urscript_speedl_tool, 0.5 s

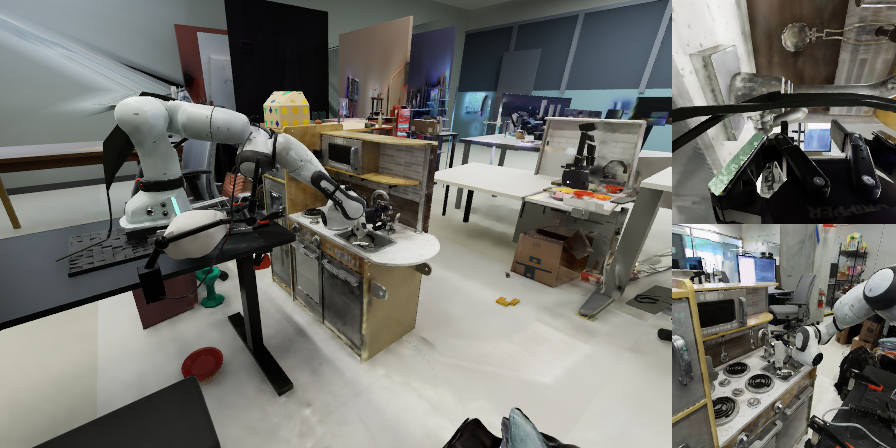R 260 492 1311, 91 10 41, 9 -99 6, 55. Camera 590, 0 38 93, 100 0 0

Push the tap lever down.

speedl(in_tool([-0.001, -0.011, -0.005, 0.00, 0.00, 0.00]), a=5)
rq_move(96)
